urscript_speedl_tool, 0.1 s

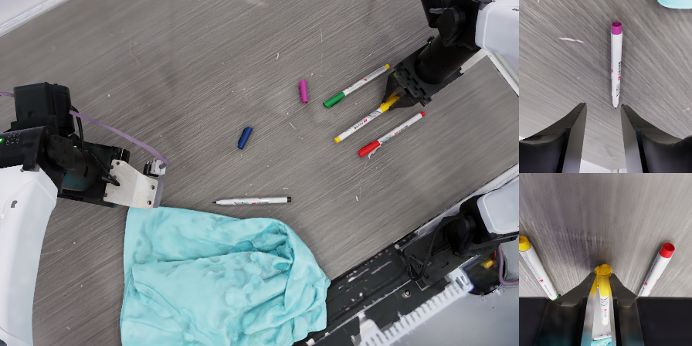R 237 740 277, -8 100 -2, 57 3 -82, 13. L -282 693 138, 2 99 10, -20 10 -97, 35. Camera 759, 0 98 19, 100 0 0

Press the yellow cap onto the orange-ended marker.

speedl(in_tool([-0.002, 0.009, 0.018, -0.05, 0.01, 0.02]), a=5) # right
rq_move(255) # right
speedl(in_tool([-0.028, 0.001, 0.013, -0.04, -0.04, -0.08]), a=5) # left
rq_move(152) # left
